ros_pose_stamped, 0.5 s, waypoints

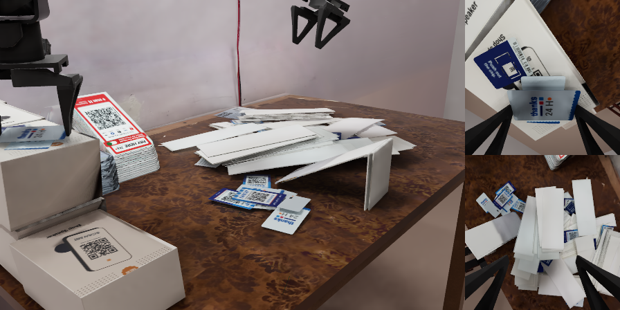R 426 -78 261, 16 37 -91, 91 -41 0, 99. L 418 515 193, 3 -3 -100, -60 -80 0, 86. Camera -189 734 358, 68 -65 -33, -69 -72 -1
right_pose: {position: {x: 0.4261, y: -0.0782, z: 0.2613}, orientation: {x: -0.823, y: -0.529, z: -0.174, w: 0.114}}
right_gripper: {position: 0.0986}
left_pose: {position: {x: 0.4183, y: 0.5155, z: 0.1928}, orientation: {x: 0.949, y: -0.316, z: 0.017, w: 0.008}}
left_gripper: {position: 0.0855}

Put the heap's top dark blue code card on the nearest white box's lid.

right_pose: {position: {x: 0.4261, y: -0.0782, z: 0.2612}, orientation: {x: -0.823, y: -0.529, z: -0.173, w: 0.114}}
right_gripper: {position: 0.1000}
left_pose: {position: {x: 0.4191, y: 0.5154, z: 0.1962}, orientation: {x: 0.948, y: -0.317, z: 0.018, w: 0.005}}
left_gripper: {position: 0.1000}
